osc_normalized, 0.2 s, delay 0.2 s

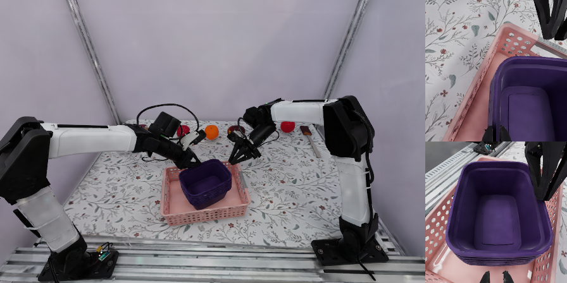R 270 -75 139, -40 75 -53, 88 47 -1, 9. L 278 53 131, 19 -68 -71, -87 -45 20, 5. Camera -225 11 638, 78 -3 -63, -5 -100 -2

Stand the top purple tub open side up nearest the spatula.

[0.000, 0.000, 0.000, 0.000, 0.000, 0.000, 0.80, -0.014, 0.009, 0.010, -0.047, -0.027, -0.013, 1.00]
